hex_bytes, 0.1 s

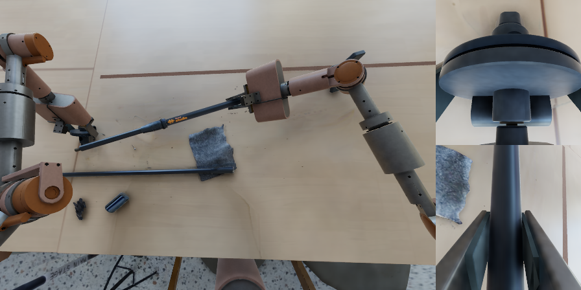R 23 508 254, -79 60 9, -25 -46 85, 20. L -492 576 188, -6 95 -32, -99 -1 16, 74. Camera 613, -4 97 23, 100 4 0

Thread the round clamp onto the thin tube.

800800800800800800FE283D8007617FE7FD812925
